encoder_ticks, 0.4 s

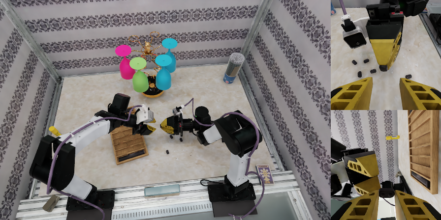R joints 23 109 34 69 -65 89, 281 -21 137, 4 100 -6, -10 -5 -99, 18. L joints -24 91 56 -16 50 44, 277 23 156, 1 -86 -52, -100 -2 0, 33. Camera -127 -14 933, 53 -2 -85, -5 -100 0
2305,3292,2430,2832,1310,3056,18,1773,3089,2689,1860,2617,2549,33

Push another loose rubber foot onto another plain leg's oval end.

2301,3282,2439,2875,1281,3069,13,1767,3090,2689,1867,2616,2540,34
